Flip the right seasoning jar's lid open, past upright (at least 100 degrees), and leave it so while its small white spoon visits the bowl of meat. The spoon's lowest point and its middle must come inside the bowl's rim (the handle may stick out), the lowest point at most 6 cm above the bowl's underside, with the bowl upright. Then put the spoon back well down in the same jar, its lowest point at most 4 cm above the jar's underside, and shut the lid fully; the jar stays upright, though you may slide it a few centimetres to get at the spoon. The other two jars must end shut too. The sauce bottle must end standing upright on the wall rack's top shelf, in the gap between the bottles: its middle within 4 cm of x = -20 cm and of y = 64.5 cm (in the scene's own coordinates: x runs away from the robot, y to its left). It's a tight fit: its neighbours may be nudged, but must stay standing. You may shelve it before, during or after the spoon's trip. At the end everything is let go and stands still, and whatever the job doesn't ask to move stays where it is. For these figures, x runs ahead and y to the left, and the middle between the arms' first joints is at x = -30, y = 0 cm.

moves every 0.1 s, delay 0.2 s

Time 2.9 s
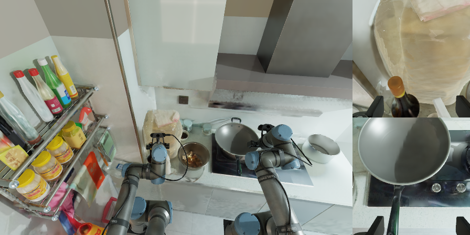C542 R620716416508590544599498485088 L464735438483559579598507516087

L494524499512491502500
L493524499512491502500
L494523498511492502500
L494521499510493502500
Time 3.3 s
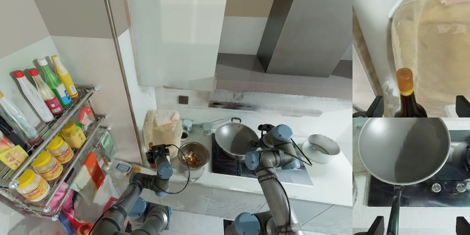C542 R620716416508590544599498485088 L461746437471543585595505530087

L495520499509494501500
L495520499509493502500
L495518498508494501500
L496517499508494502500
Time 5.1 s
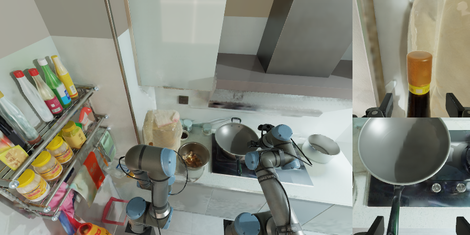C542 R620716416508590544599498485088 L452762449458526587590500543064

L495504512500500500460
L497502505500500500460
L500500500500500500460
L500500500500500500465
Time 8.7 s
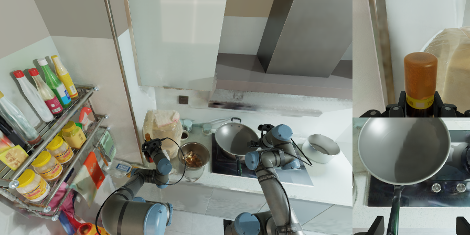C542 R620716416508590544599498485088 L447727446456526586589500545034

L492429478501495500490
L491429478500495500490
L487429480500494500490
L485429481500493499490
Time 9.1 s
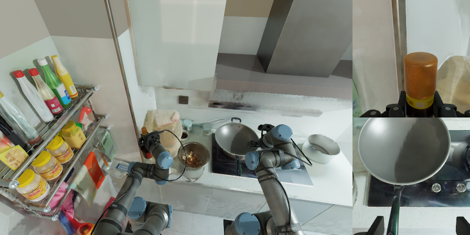C542 R620716416508590544599498485088 L445706439451526584587500550034

L480429483500493500490
L478431484500493500490
L476432485500493500490
L477431486500493500490
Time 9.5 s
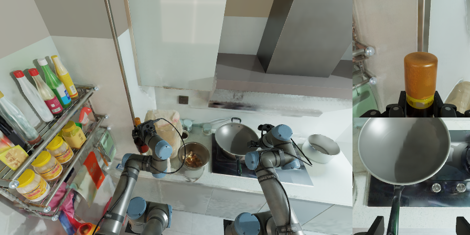C542 R620716416508590544599498485088 L439680433445526579582500557034

L477431486500492500490
L477431487500492500490
L476433487500491500490
L476432487500491500490
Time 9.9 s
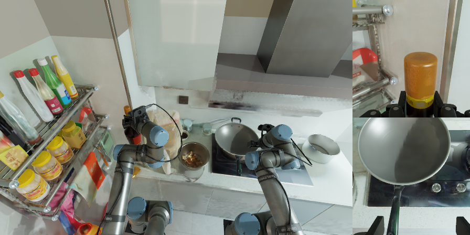C542 R620716416508590544599498485088 L430655428438526574576500565034

L476432488499491500490
L476431487500490500490
L476431487500490500490
L476432488500490500490
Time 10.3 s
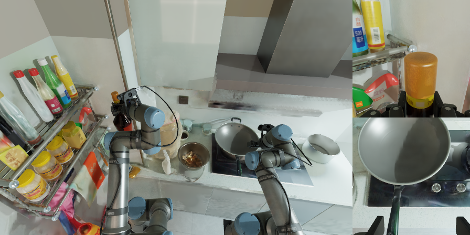C542 R620716416508590544599498485088 L420627422429526565567500574034

L475433485499489500490
L475436484499489500490
L472439475500485500490
L469442469500483500490
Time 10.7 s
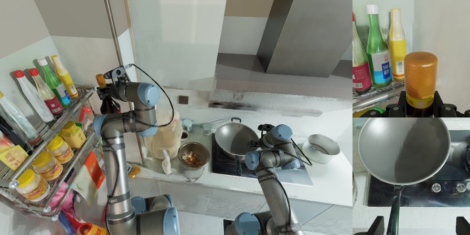C542 R620716416508590544599498485088 L412605418422526557558500581034

L467450459500479500490
L466454453499477500490
L466466450500476499490
L467473452500477499490
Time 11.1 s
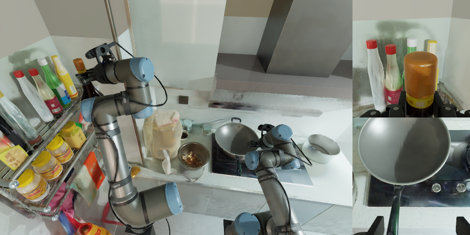C542 R620716416508590544599498485088 L399583403410525534535500593033

L470487457500480500490
L472494460499482500490
L478500470499487500490
L485500478500490500490
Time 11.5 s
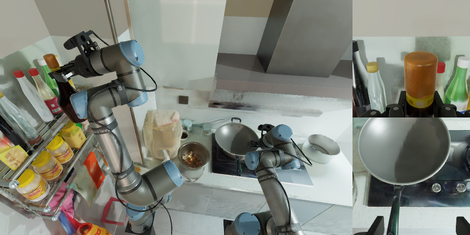C542 R620716416508590544599498485088 L389575389404526512512500599033

L494500491500496500490
L497501497
hold
hold
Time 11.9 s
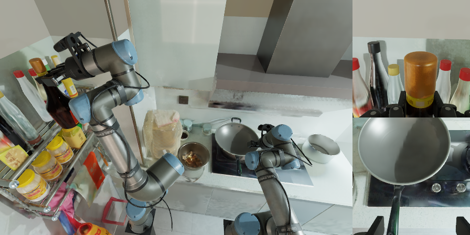C542 R620716416508590544599498485088 L384575382403526501501500600033

hold
L492500501500499500490
L485500501500498500490
L472499501500496500490
L465500502500496500490
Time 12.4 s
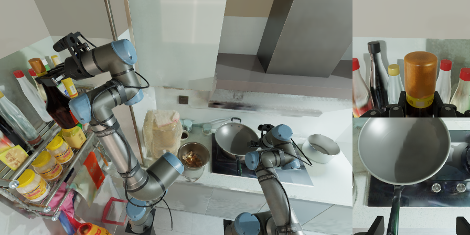C542 R620716416508590544599498485088 L382575382403526500500500600033

L461499502500497500490
L464500503
L465500503
L466500504
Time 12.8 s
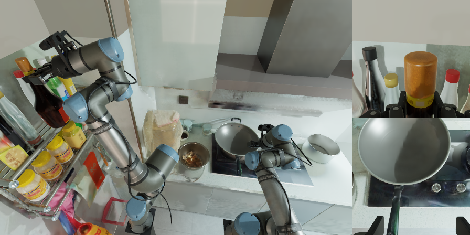C542 R620716416508590544599498485088 L370575383403526496496500600033

L466501503
L469502504
L479509502
L487516502
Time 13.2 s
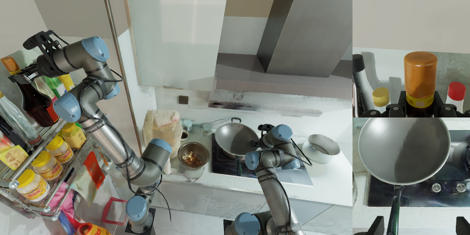C542 R620716416508590544599498485088 L358575384403526496496500600033

L496521500
L500519500
L501516500
L501512500
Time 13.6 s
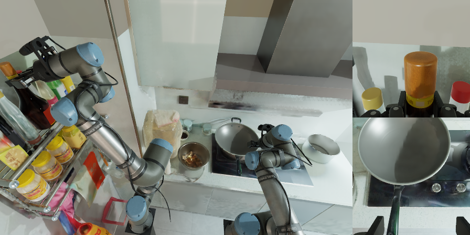C542 R620716416508590544599498485088 L355582385403526496496500600033

L501508499
L501507500
L501504500500499500520
L501501500500499500520
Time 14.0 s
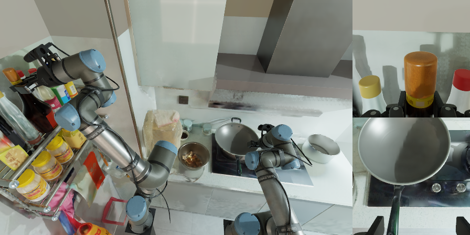C542 R620716416508590544599498485088 L355585385403526496496500600033

L500499500500500500520
L499500500500500500514
hold
hold
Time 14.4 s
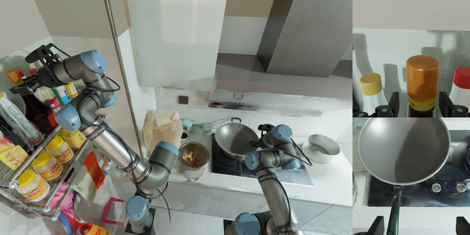C542 R620716416508590544599498485088 L355586385403526496496500600053

L499501500
L499501501
hold
hold
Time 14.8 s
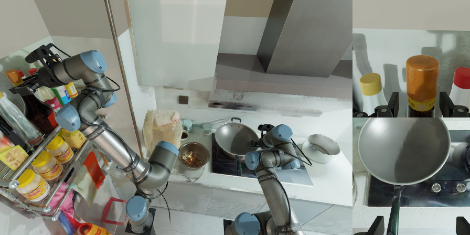C542 R620716416508590544599498485088 L355586385403526496495500600054

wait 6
L508500500
L516499501
L532498503
L541497504500501500500
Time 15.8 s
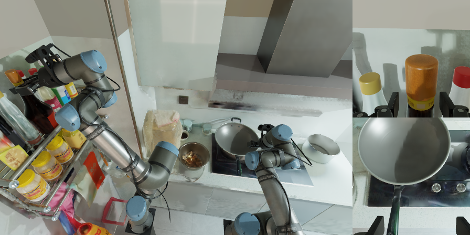C542 R620716416508590544599498485088 L357586385403526496495500600054

L553499506500504500513
L556502507500506500513
L557507509500509500527
L554509509500509500516
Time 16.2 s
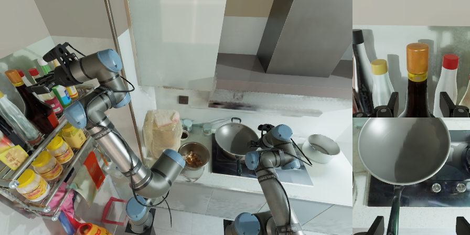C542 R620716416508590544599498485088 L371586386403526498498500600060

L542508507500508500520
L530505505501505500508
L513502502501502500506
L506501501
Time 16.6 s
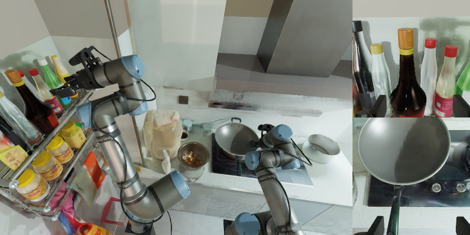C542 R620716416508590544599498485088 L390588389404526508509500600087

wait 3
R496503505
R491507510500502500500
R480515523500504500494
R473521532499505500494
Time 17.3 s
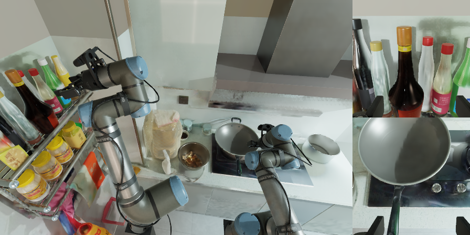C542 R619716417508590544599498485088 L391589389404526509509500600087

R464527543499506500488
R460530547499507501494
R457533549499508501488
R457534550499508501494
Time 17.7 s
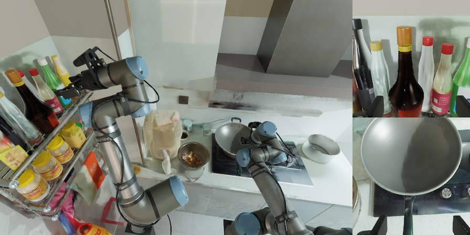C542 R608725431511590542597499477076 L391589389404526509509500600087

R457533550499508500488
R456531551500508500494
R457531550499508500488
R457531550499508501494
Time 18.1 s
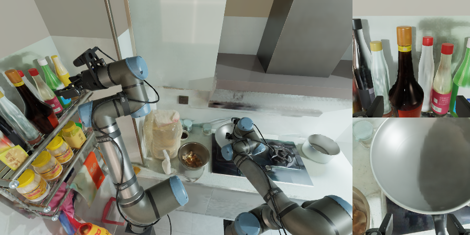C542 R593737450515590540595499468064 L391589389404526509509500600087

R457531550499508501488
R456532551500508501494
R457532551500508500488
R457532551500508500494
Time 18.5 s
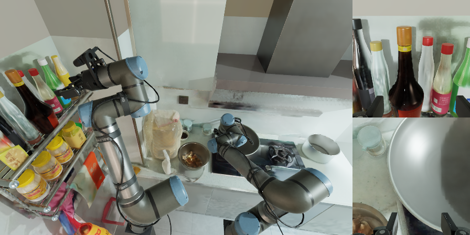C542 R579748468518591537591500458051 L391589389404526509509500600087

R461533551499508500487
R464535552499508501493
R472534549499507501492
R477533545500506501500
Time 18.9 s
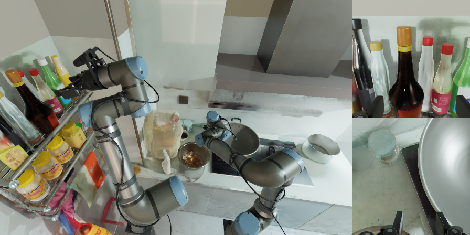C542 R565760487521591535586500449038 L391589389404526509509500600087

R485532542500505500500
R490533543500505500500
R496534543499505500500
R498535543499504500500
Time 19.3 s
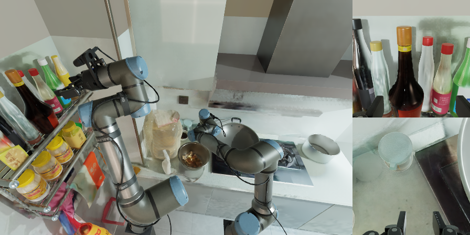C542 R559772503523592533583500443037 L391589389404526509509500600087

R500535541499504500500
R499534540500504500500
R500526531500504501500
R500519523
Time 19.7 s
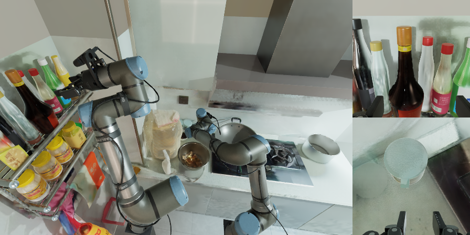C542 R559784518524592531580499439037 L391589389404526509509500600087

R501509511
R500505505
hold
hold
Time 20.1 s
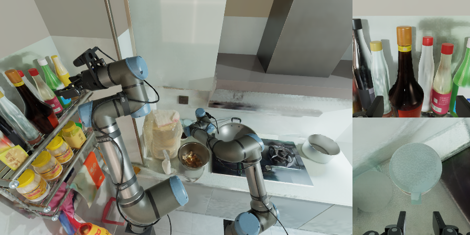C542 R559789524524592530578500438037 L391589389404526509509500600087

R502503505
R504506508
R506511512500499500500
R507513513
R505514511500498500495
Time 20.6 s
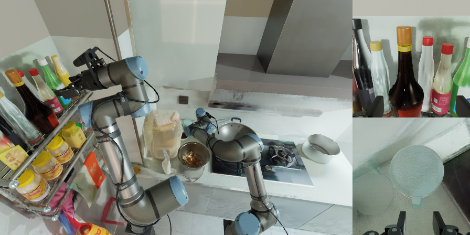C542 R560791526524592531578500438037 L391589389404526509509500600087

R503514506500499500495
R501513502500499500494
R502514500
R502509500500500499469
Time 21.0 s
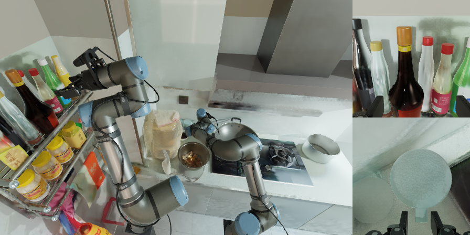C542 R562795529523592531579501439032 L391589389404526509509500600087

R501505499500500499470
R501501499500500499471
R500502499499500500484
R499502499499500500484
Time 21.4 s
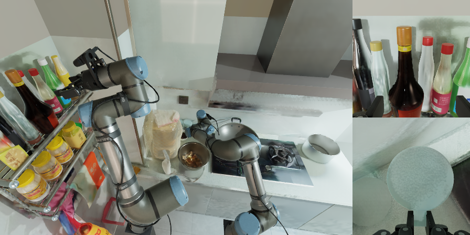C542 R562797529524592531579500439017 L391589389404526509509500600087

R499502499499500500484
hold
hold
hold
